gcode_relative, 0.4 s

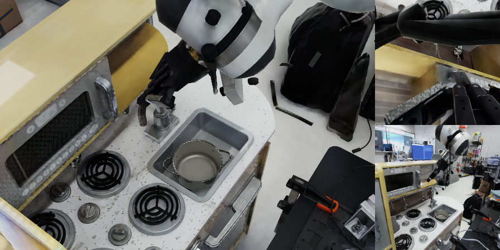R 661 -11 319, 50 38 -78, -56 83 5, 0. Camera 245 409 997, 37 -49 -79, -80 -60 0

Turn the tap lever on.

G91 G1 X5.1 Y-72.0 Z-56.3 A8.2 B-7.5 C-8.6 S15.0
